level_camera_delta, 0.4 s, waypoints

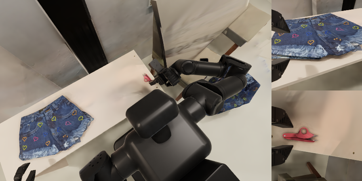R 122 972 400, -27 92 27, 71 0 70, 42. L -576 919 -140, -12 69 72, 14 73 -67, 60. Camera 1038, 0 95 32, 100 0 0

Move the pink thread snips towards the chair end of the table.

R489548510500500500501 L500500500500500500501
